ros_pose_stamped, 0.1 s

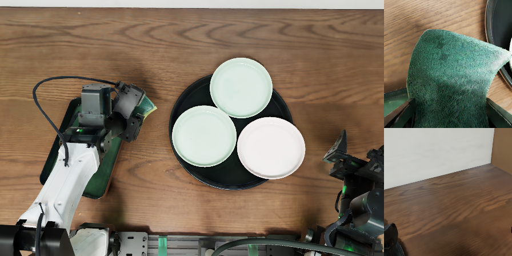R 226 -338 224, 93 -34 -16, -35 -93 -5, 96. L 330 201 117, 55 -25 -79, -47 -88 -5, 53. Camera 25 31 899, 32 1 -95, 2 -100 -1
right_pose: {position: {x: 0.2263, y: -0.3382, z: 0.2237}, orientation: {x: 0.745, y: -0.152, z: 0.642, w: 0.098}}
right_gripper: {position: 0.0956}
left_pose: {position: {x: 0.3297, y: 0.2009, z: 0.1165}, orientation: {x: 0.917, y: -0.236, z: 0.316, w: 0.056}}
left_gripper: {position: 0.0533}

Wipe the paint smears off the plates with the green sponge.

right_pose: {position: {x: 0.2263, y: -0.3382, z: 0.2234}, orientation: {x: 0.746, y: -0.152, z: 0.641, w: 0.098}}
left_pose: {position: {x: 0.2921, y: 0.2605, z: 0.1121}, orientation: {x: 0.927, y: -0.212, z: 0.304, w: 0.061}}
left_gripper: {position: 0.0367}
